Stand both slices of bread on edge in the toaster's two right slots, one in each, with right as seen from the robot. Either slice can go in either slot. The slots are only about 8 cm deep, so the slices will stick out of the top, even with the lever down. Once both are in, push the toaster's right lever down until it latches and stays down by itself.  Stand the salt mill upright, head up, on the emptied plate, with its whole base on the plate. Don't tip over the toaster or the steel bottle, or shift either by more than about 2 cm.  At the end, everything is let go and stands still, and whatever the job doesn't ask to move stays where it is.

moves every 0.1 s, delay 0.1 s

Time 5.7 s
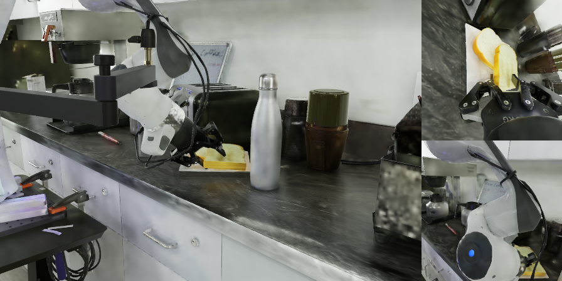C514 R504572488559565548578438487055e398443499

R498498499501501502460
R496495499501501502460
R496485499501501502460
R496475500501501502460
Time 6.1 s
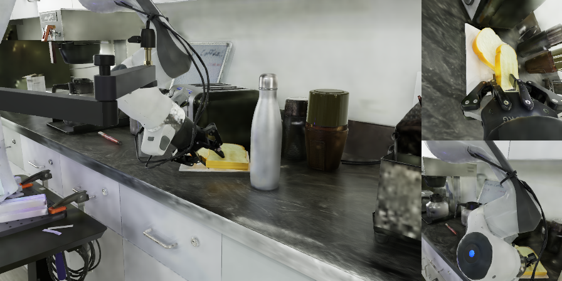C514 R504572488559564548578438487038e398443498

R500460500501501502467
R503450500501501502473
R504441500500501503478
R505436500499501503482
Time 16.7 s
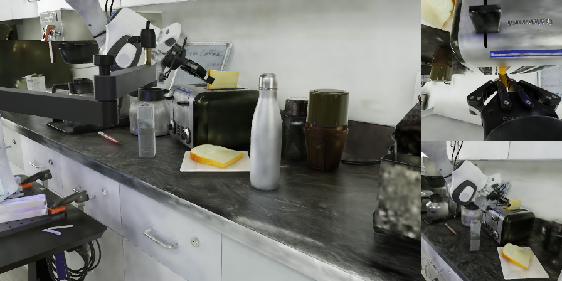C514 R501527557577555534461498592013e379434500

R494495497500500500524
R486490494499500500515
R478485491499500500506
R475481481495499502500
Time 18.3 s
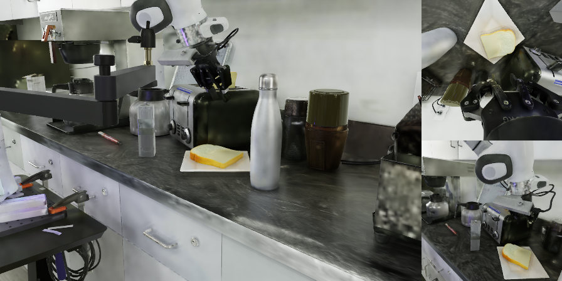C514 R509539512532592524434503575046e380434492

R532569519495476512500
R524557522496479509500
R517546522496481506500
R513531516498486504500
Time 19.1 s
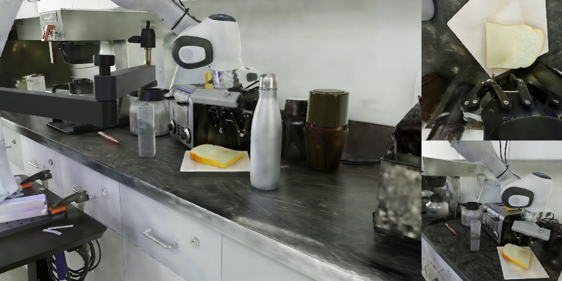C514 R517568518511597521416498554046e405449501

R503498503501497501500
R502498504501497501500
R501498504501497501500
R502499503501497501500
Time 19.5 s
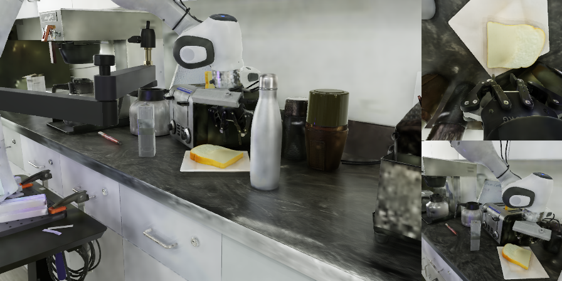C514 R518567519510597522415497553046e405450501

R502500502
Re501502505
Re500502505
hold
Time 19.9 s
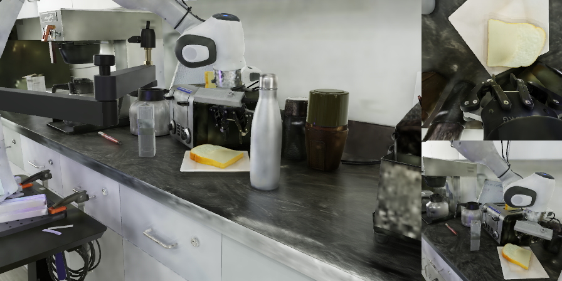C514 R518567519509597523414496551046e406450501

hold
hold
R499499501
hold
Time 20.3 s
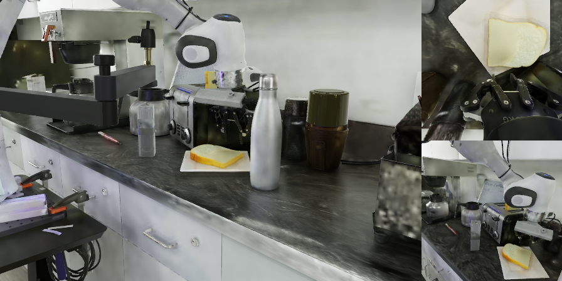C514 R518567519509597523414496551046e406450502

hold
hold
hold
hold
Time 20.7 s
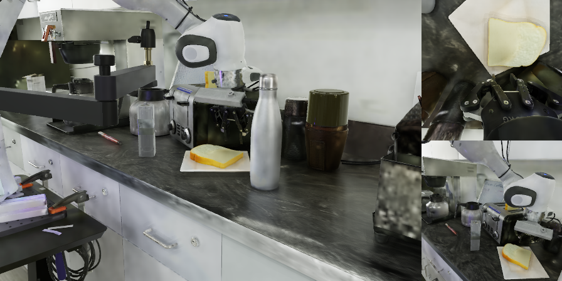C514 R518567519509597522414496551046e406451502

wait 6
R498513499
R498527498500501500500
R499527498
R501522498
R503512493499506498500
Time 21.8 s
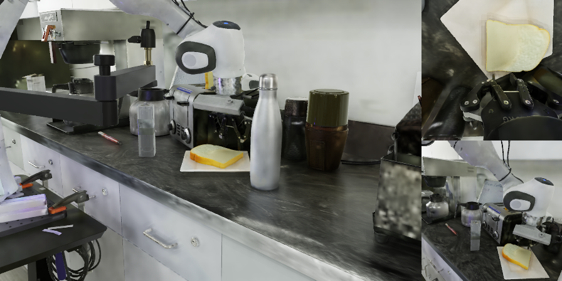C514 R517573519507597523414495551046e408452503

R504503489499511497500
R502500481499520497500
R499499474498526498500
R494499472497530499500
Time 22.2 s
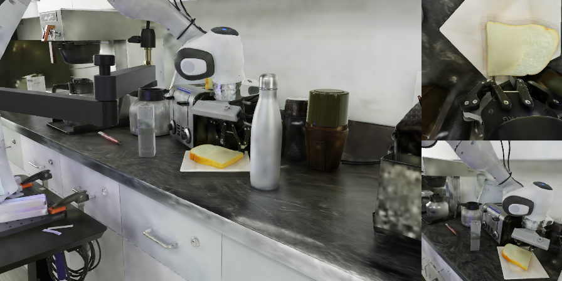C514 R518576515511597521420496560046e408453503

R489499472497532499500
R485499473497533499500
R483499474498533499500
R480498475498532499500
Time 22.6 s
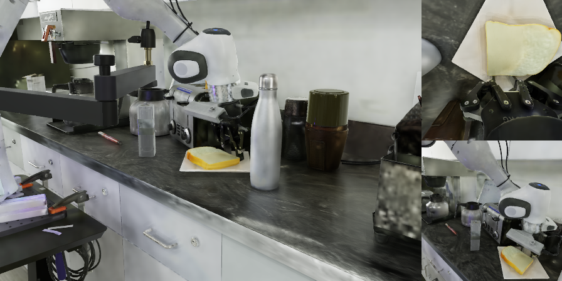C514 R517577506516598514441498581046e406452505

R478497476498532499500
R476496478499532499500
R474496480499533499500
R472495481499533499500
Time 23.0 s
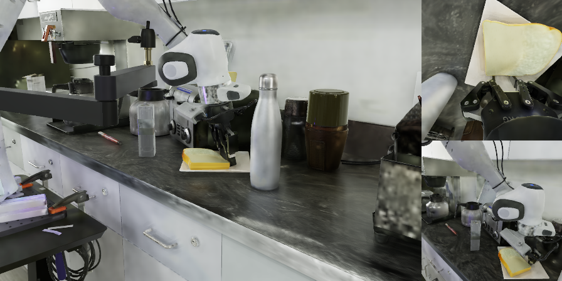C514 R512577498518598507469499595046e403450507

R470495483500532499500
R474494488500526499500
R479494492500519498500
R486492496499512498500
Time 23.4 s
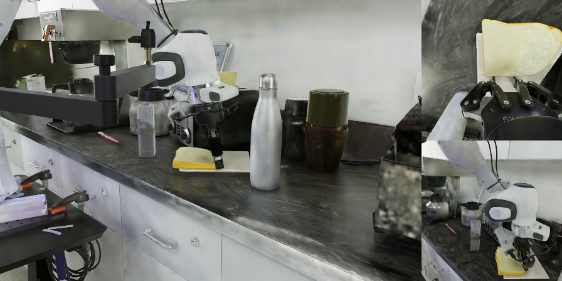C514 R506577494519598501495500600046e400448509

R490491498499507498500
R494479500499504499500e484485489
R496466500499503499500
R491464502507506497500
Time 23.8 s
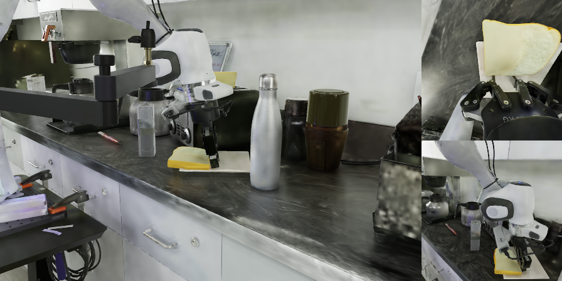C514 R504575492519598499504501600046e397445509

R484467504514508495500
R469471505524513494500
R460473505531516493500
R453473503533519492500
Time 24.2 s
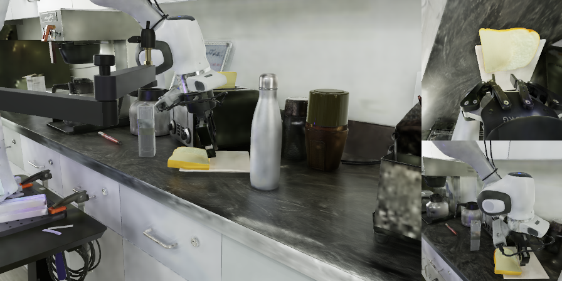C514 R502569493523597507511491599046e392441504

R449471502533521491500
R449473503532524492500
R449476504531525493500
R452482504530526494500
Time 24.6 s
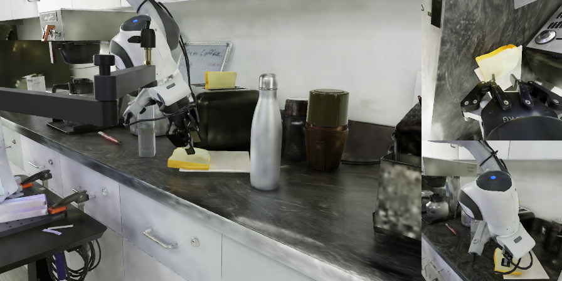C514 R490564492534588533532457584046e382434492

R455486504529527495500
R461491502529528495500
R466495500528529496500
R474501498527530496500
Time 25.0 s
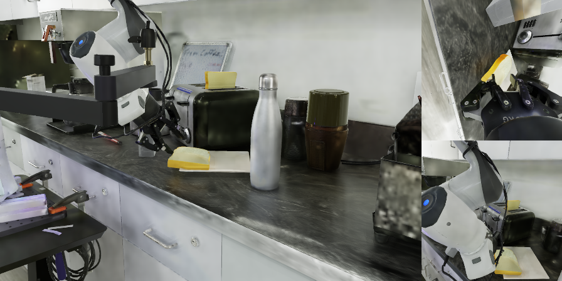C514 R476563493552572546552431550046e371430484

R479505496526531496500
R486508496522528497500
R491510495519524497500
R496510495514518498500
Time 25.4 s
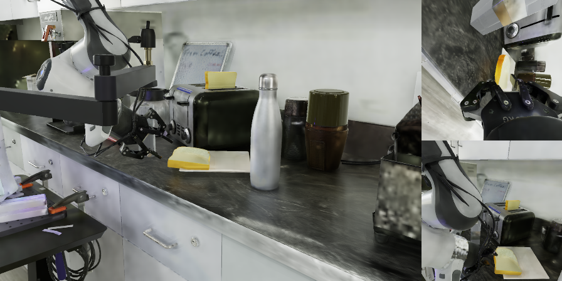C514 R470566493568558544560421512046e369430482

R498510495510513499500
R500507495505508499500
R500504496503504500500
R500501497
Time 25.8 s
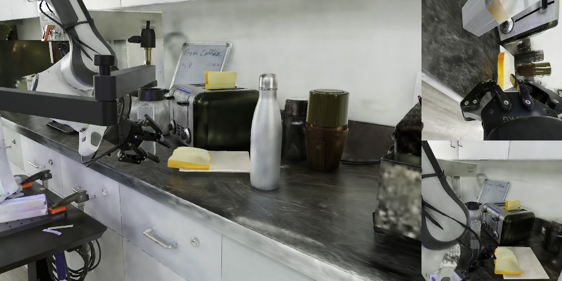C514 R469568493575553540559420497046e372430483

R500500498
R500499498
R500499497
R500500498
hold
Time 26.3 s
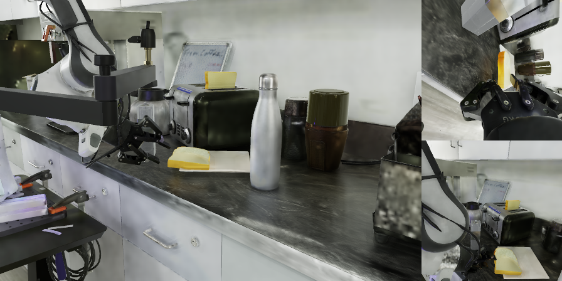C514 R470569492575553539559419495046e372431483

hold
R499501502
R499501502
R499500502
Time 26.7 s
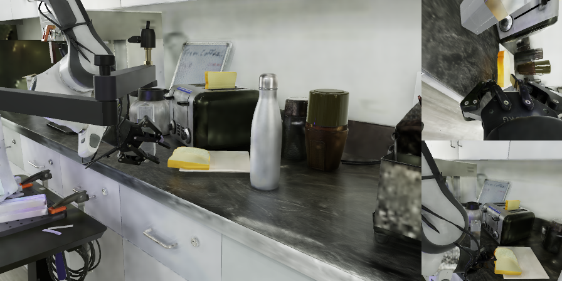C514 R470568492576553539559419495046e372431483

hold
hold
hold
hold
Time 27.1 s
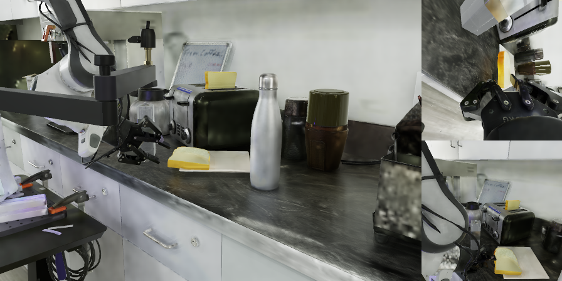C514 R470569492576553539559420494046e373431483

hold
R507503497
R513505495500499500500
R518507493500498499500
R520508492
R519508492
R517508494
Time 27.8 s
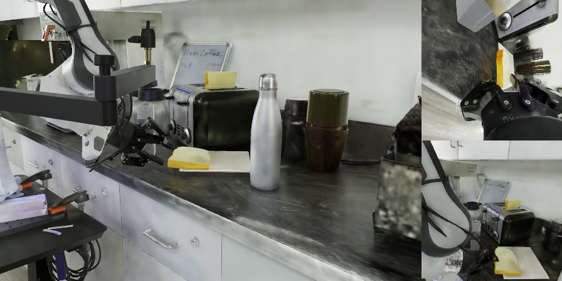C514 R472569491576551540558419494046e376431484

R516506495
R515505496
R515504497
R515504498
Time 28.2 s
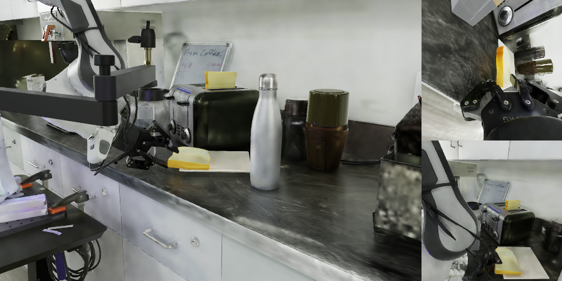C514 R475571490575552540558419494046e380433486

R512503499
R509503499
R507502500
R506501500
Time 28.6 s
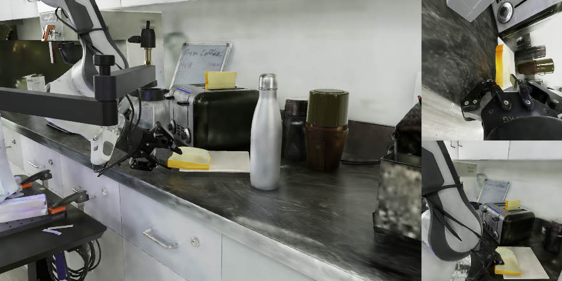C514 R477572489575552540559419494046e382434487

R506500500
R506500500
R505500500
R503501501
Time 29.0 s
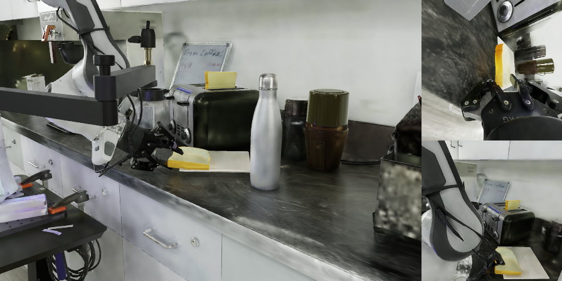C514 R478572489576552540558419495046e383434488

R502501501
hold
hold
R499496501501499500460
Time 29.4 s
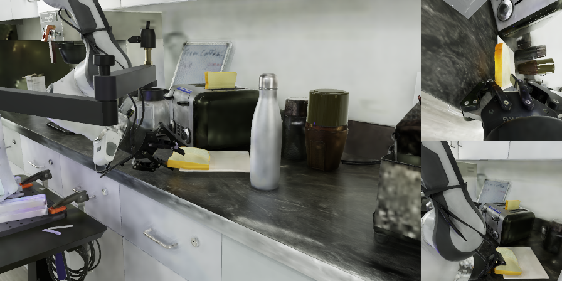C514 R479572489575552540558419495046e384434488

R498491501501499500460
R500480500501500500460
R502469499500501500467
R504457497500501500476
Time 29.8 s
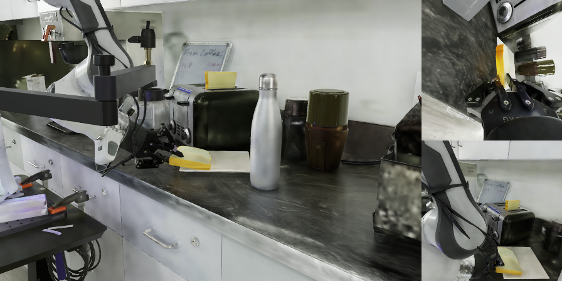C514 R480571490574552542559419495020e382434488

R505449497500501500485
R502448497500502500489
R498451497500502501493
R497463499500502500493
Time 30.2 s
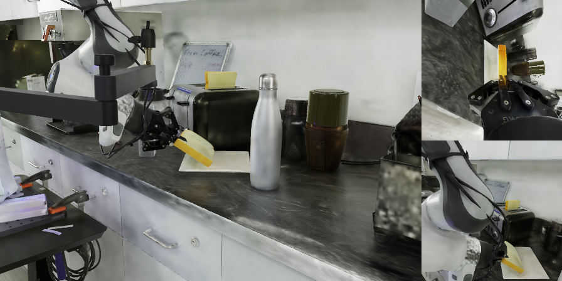C514 R483559489574552542559419495008e373431483

R496475499500501500493
R494486500
R493494500
R493497500
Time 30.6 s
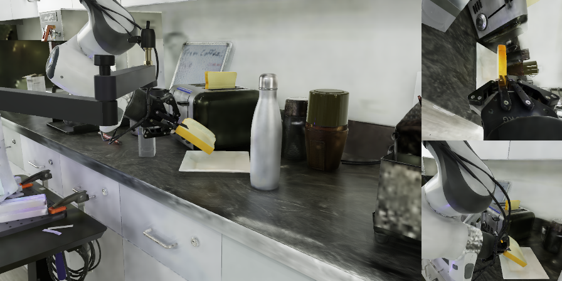C514 R484551489575551542558419495008e366429480

R493497500
R493497501
R494496501
R496497500
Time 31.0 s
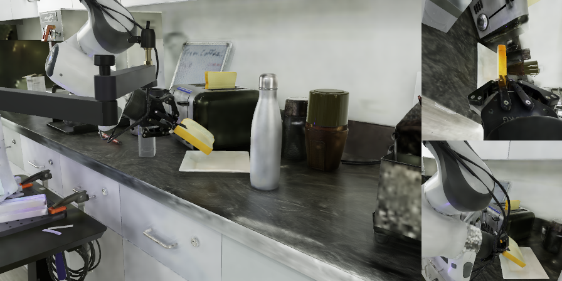C514 R483552489575552541559420495008e365429480

R498498500
hold
hold
R501502498
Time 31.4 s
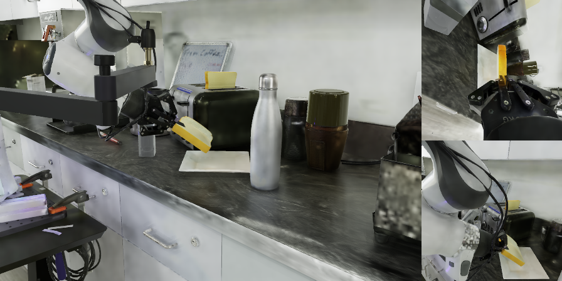C514 R482550490575552541559419495008e363429479

R501502498
R501501499
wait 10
R506495501495497501493
R511489503491494502493
R521481503482488504492
R530475505475483506492
